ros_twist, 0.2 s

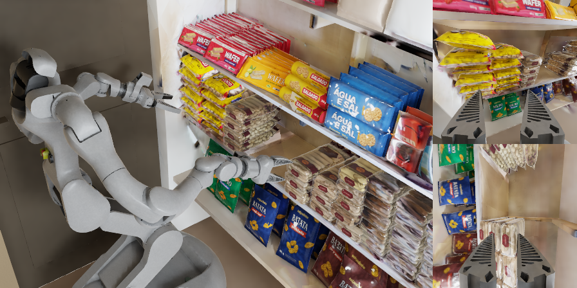R 452 -323 149, 90 2 -44, 44 2 90, 64. L 329 276 189, 86 -23 -45, -26 -96 0, 119. Base. Camera -624 -1432 1308, 47 68 -56, 82 -57 0

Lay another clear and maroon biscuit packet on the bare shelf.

right_twist: {linear: {x: 0.008, y: -0.046, z: -0.005}, angular: {x: -0.01, y: 0.00, z: -0.01}}
right_gripper: {position: 0.066}
left_twist: {linear: {x: 0.000, y: 0.000, z: 0.000}, angular: {x: 0.00, y: 0.00, z: 0.00}}
left_gripper: {position: 0.119}
cmd_vel: {linear: {x: 0.000, y: 0.000}, angular: {z: 0.00}}
